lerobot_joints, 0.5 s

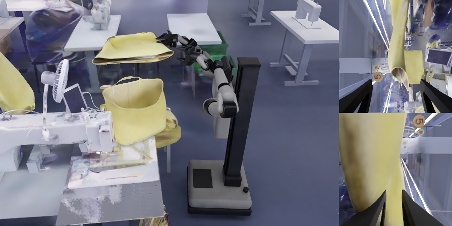R joints -22 68 47 -149 11 29 -52, 477 -189 802, 94 33 -2, 2 0 100, 19. L joints 6 110 121 -142 77 49 -27, 336 32 808, 89 -46 0, 0 0 -100, 59. Torso joints 454. Base. Camera 326 1696 1517, 3 -82 -56, -100 -4 0
{"right_j1.pos": -22.4, "right_j2.pos": 68.4, "right_j3.pos": 47.1, "right_j4.pos": -149.1, "right_j5.pos": 10.7, "right_j6.pos": 29.3, "right_j7.pos": -51.5, "right_grip.pos": 22, "left_j1.pos": 5.9, "left_j2.pos": 109.8, "left_j3.pos": 120.7, "left_j4.pos": -142.4, "left_j5.pos": 76.6, "left_j6.pos": 48.5, "left_j7.pos": -27.2, "left_grip.pos": 66, "t1.pos": 453.7, "forward.pos": 0.0, "left.pos": 0.0, "turn_left.pos": 0.0}

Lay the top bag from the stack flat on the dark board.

{"right_j1.pos": -22.4, "right_j2.pos": 68.5, "right_j3.pos": 47.1, "right_j4.pos": -149.1, "right_j5.pos": 10.7, "right_j6.pos": 29.3, "right_j7.pos": -51.5, "right_grip.pos": 0, "left_j1.pos": 8.5, "left_j2.pos": 118.5, "left_j3.pos": 115.7, "left_j4.pos": -138.1, "left_j5.pos": 75.7, "left_j6.pos": 46.9, "left_j7.pos": -19.3, "left_grip.pos": 67, "t1.pos": 453.7, "forward.pos": 0.2, "left.pos": 0.2, "turn_left.pos": 0.0}
